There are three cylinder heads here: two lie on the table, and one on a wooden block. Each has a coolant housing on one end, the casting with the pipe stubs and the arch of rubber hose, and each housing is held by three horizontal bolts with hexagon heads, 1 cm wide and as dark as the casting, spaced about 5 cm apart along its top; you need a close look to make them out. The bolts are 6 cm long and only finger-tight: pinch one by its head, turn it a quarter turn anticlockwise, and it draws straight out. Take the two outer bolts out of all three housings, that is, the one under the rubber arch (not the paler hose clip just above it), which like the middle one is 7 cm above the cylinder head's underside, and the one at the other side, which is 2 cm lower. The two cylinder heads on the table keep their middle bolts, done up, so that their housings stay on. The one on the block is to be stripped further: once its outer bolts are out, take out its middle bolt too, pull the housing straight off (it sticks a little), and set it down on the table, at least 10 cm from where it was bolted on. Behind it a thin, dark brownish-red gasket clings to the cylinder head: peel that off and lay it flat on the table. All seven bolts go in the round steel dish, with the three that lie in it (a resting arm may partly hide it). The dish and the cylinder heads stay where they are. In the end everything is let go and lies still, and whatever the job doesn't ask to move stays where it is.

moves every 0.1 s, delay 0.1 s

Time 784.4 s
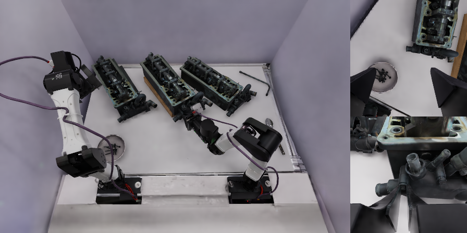C560 R509714377444510582583502556010 L408664373474580554575481564087

R500500500498500503491
R498500499503500495491
R497500498508499488491
R497500498512499482491
R498500499516499476491
R498500499518499474491
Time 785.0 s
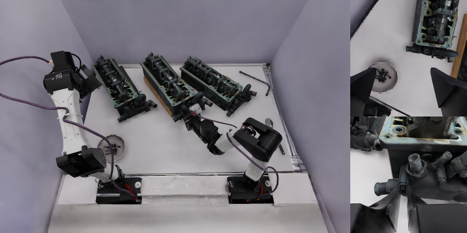C560 R509714377444510582582493557010 L408664373474580554575481564087

R498500499519498472491
R497501498519498472491
R497501498520497471491
R497501498520497470491
R497501499520497469491
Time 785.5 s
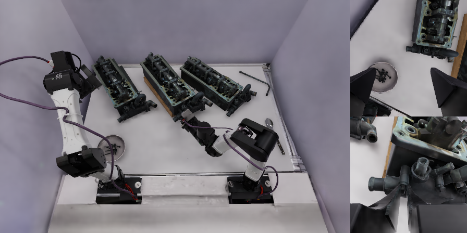C560 R509714377445510583575461554010 L408664373474580554575481564087

R497501499521497469491
R497501499521497470491
R497501499520496470491
R497502499520496470491
R498502499519496470491
